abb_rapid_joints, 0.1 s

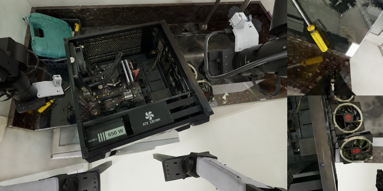R joints -14 78 98 -84 -7 -13, 277 -274 299, 44 2 -90, 1 -100 -2, 94. L joints 6 96 78 -72 -14 76, 293 307 130, -2 24 -97, -94 -34 -7, 6. Camera 95 -13 613, 36 -12 -93, -14 -99 7
T_ROB_R: MoveAbsJ [-14.4,78.3,98.0,-84.5,-7.1,-12.8], vmax, fine, tool0;
T_ROB_R: g_MoveTo 94.0;
T_ROB_L: MoveAbsJ [6.4,95.7,78.3,-71.9,-13.8,76.1], vmax, fine, tool0;
T_ROB_L: g_MoveTo 6.3;

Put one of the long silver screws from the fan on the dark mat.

T_ROB_L: MoveAbsJ [7.3,99.0,72.3,-65.2,-12.4,76.5], vmax, fine, tool0;
T_ROB_L: g_MoveTo 1.2;
